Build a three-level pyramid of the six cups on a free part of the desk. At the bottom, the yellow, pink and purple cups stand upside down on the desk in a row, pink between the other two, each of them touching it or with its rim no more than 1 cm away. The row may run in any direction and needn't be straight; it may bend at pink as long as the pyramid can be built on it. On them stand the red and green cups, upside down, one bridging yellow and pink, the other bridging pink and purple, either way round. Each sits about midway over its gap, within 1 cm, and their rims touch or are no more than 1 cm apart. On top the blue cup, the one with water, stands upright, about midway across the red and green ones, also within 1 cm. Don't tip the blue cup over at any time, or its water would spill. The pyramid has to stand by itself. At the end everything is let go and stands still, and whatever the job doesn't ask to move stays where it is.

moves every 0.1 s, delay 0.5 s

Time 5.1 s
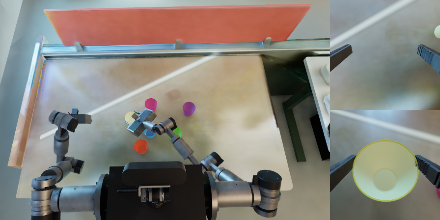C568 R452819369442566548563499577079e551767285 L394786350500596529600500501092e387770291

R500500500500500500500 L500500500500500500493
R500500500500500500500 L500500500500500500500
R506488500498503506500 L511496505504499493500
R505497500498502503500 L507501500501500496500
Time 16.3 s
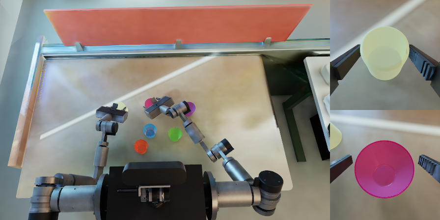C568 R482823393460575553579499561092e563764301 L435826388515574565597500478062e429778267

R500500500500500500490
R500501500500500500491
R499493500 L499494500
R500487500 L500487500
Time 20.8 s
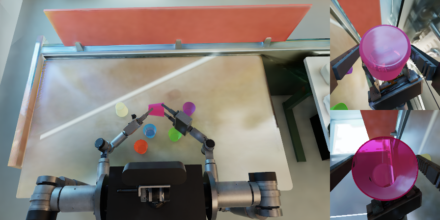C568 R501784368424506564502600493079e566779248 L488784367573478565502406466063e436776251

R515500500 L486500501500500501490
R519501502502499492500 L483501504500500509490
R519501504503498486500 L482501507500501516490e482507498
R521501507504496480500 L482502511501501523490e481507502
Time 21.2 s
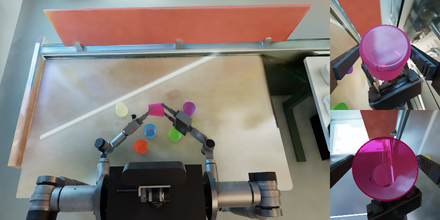C568 R501784368424506564502600493087e567779248 L488784367573478565502406466063e436777250

R522501509505495476500 L483503514501500528490
R523503511506495474500 L483504516502500530490
R523505512506495474500 L482507517502500531490
R523508512505495474500 L481512518501500530490
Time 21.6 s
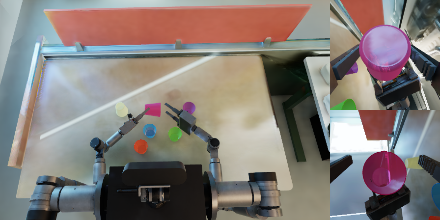C568 R508784369423511563509599494092e572780250 L482784368575485564510406466063e433778250

R523511512505495474500 L481515518501500530490
R523515512506495474500 L482520518501501530490
R523518512506495474500 L482524518501501529490
R523523511505495474500 L481530518501500529490
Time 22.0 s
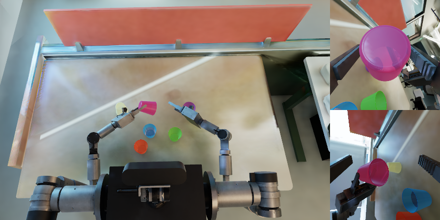C568 R516785373426532559543590504092e583782260 L475786374575516564546418467063e427780254

R523525511505495474500 L481535518501500530490
R523527511505495474500 L483537516501501529490
R524528512505495474500 L484537514501500528490
R522528511505495475500 L489536510501500521490
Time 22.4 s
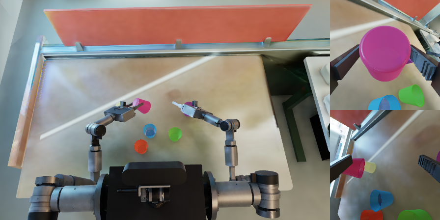C568 R525791378438553558572567516092e591781272 L467794381561548563577446466062e427779264

R519527509505495476500 L493535507500500514490
R513522506504496482500 L496530503500500507490
R509517505503498488500 L499523500e492503498
R505510502501499494500 L499514499e492503499
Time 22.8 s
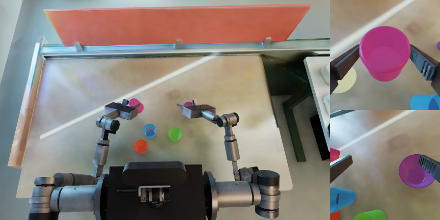C568 R535802383457568559590533527092e595779280 L459810387536570562592483466062e428777271

R501504500 L498507500
L500502500
hold
hold
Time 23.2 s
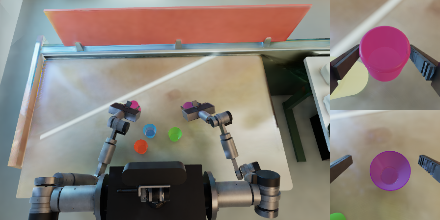C568 R542813386475575562594503534092e597779283 L456822390523575562594500465062e429777272

hold
R500507502 L500502501
R499513503 L499503501
R499519503 L499503501
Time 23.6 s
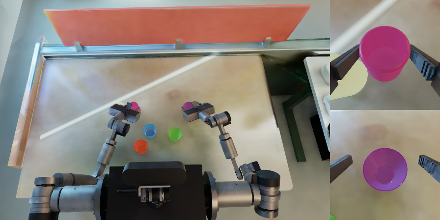C568 R543814386478575562594499535092e597779283 L456825389523575562594500465062e427777271

R499522504 L500504501501500499490
R499517502 L500504501
R499511500 L500503500
R499505500501501500477 L500501500500500500514
R500501499501501500477 L500500500500500500510
R500500499500500500486 L500500500500500500505
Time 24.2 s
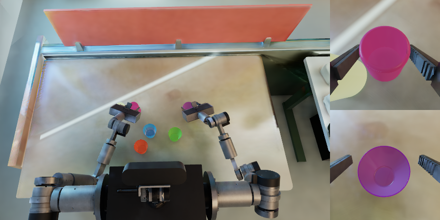C568 R542820388478575562594499535092e597779282 L456826390523575563594500465062e427778271

R500500500500500500490
R500500500500500500490
R500500500500500500490
R500493500 L500493500
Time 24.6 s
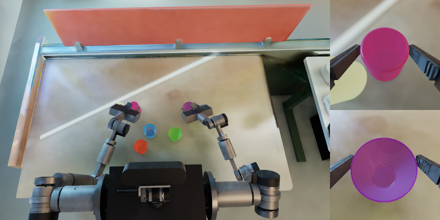C568 R542824388478575563594499534081e596779281 L456827390524574563594500465070e426778271

R500486500 L500486500
R497474499499501504490 L501475498500500497500
R494464498498501508490 L502466497499499493500
R487461495497503516490 L505462493499499485500
R481460492496505523490 L508461490498499478500
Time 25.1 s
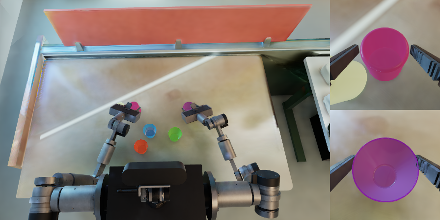C568 R542824388478575563594499534079e596779281 L456826390524574563594500465073e426778271

R476461489495505526490 L509463488498498475508
R473462487494505527490 L511462486498498474508
R471466487494505528490 L511465484497498474500
R472470488495505528490 L510467485497498475500
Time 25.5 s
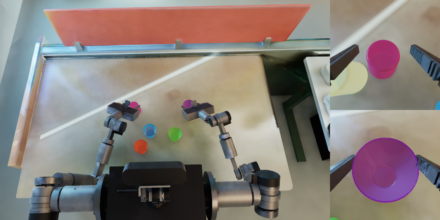C568 R540812387472574562594508532079e596779282 L457815389529572563594491466073e427777271

R473476487495505527490 L511473485498498475500
R472481487494505527490 L511477485498498474500
R472488487494505528490 L510482485497497474500
R472492487494506528490 L510486485498497474500
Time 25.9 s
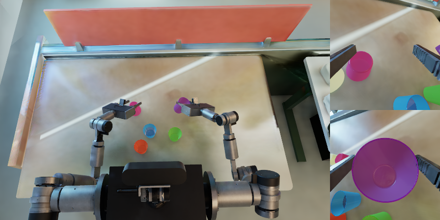C568 R530795383450564559586546523079e592779280 L461798384552558563585457469080e426778268

R473496487494506527490 L510492484498498474500e497503474
R473499487494505528490 L510496485497498474500e497502475
R476500488494505527490 L513498486497498474500
R479499490494505526490 L516499486497498474500
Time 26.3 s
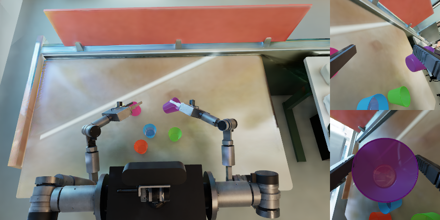C568 R518786377432545558561578511079e585781270 L466787378568536564564428473080e426779261

R485499493496504519490 L516500488497498477500
R491500496497503512490 L515499491498498481500
R496499499499501505490 L510499496499498489500
L505499499499499496500
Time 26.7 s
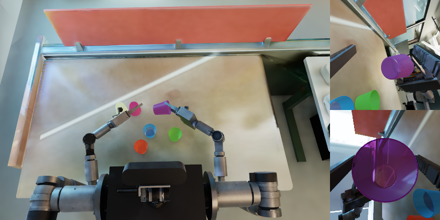C568 R507784371423521561526597499079e575781256 L471783372575509566532408476080e427780252

hold
hold
hold
hold
